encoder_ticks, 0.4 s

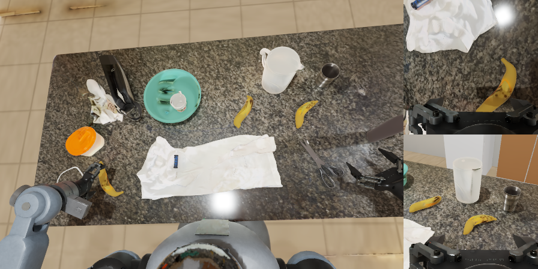R joints -127 51 108 123 50 -34 -51, 303 -443 241, 76 31 -57, 39 -92 1, 103. L joints 147 -36 -117 -136 9 -13 71, 247 420 147, 32 -2 -95, -85 44 -30, 103. Camera 156 -35 1020, 27 9 -96, 1 -100 -10
601,2633,3276,3449,2613,1660,1466,103,3718,1644,715,502,2155,1896,2852,103

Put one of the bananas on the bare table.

601,2633,3276,3449,2613,1660,1466,103,3762,1687,694,458,2317,1763,2904,103
